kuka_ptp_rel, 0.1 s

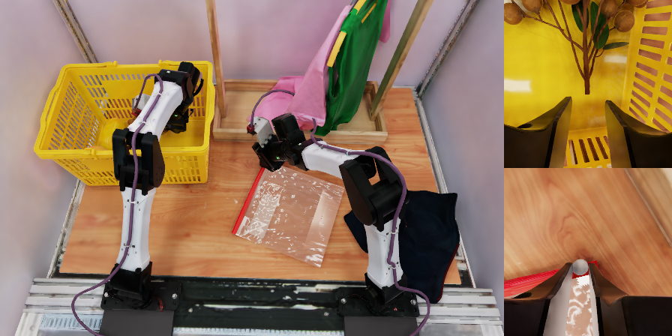R joints 31 119 75 -4 -17 -18, 409 -9 33, 39 59 -70, 83 -56 0, 17. L joints -11 138 129 -74 -31 -107, 505 270 86, 18 48 -86, 97 8 24, 37. Camera -167 0 971, 51 3 -86, 3 -100 -1

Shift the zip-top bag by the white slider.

R: PTP_REL {A1 0.55, A2 0.57, A3 2.42, A4 -2.96, A5 -2.19, A6 -2.76}
R: GRIP(0.0)
L: PTP_REL {A1 0.10, A2 0.40, A3 -0.89, A4 1.08, A5 -0.07, A6 -0.23}
L: GRIP(35.6)
